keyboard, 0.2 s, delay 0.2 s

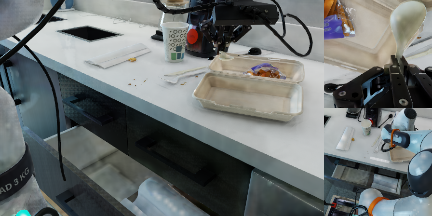R 156 224 778, -3 91 41, -100 1 -7, 8. Camera 309, 0 46 89, 100 0 0

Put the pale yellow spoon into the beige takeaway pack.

> d13 r1 s6 q8 x8
